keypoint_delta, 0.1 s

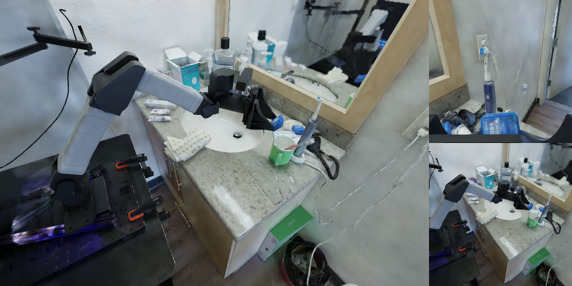R 190 368 470, 94 2 -35, -35 4 -94, 50. Camera 518, 1 70 71, 100 -1 0

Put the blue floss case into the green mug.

R532528486497511496502505507
